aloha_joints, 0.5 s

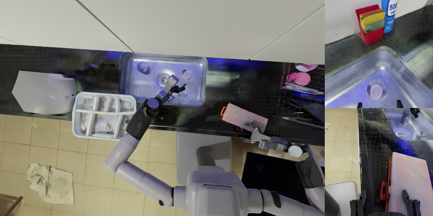R joints -71 68 51 -127 42 1 50, 278 -184 189, 28 81 -52, 96 -26 12, 70. L joints -86 61 96 -96 -84 34 -7, 559 179 190, 55 -47 -69, -64 -77 2, 70. Camera 436 117 1442, -2 12 -99, -1 -99 -12
[-1.505, 1.065, 1.677, -1.668, -1.466, 0.594, -0.117, 0.99, -1.242, 1.183, 0.896, -2.217, 0.737, 0.014, 0.879, 1.00]

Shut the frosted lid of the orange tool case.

[-1.665, 1.326, 1.558, -1.890, -1.560, 0.716, -0.125, 1.00, -1.206, 1.142, 0.848, -2.187, 0.718, -0.038, 0.926, 1.00]
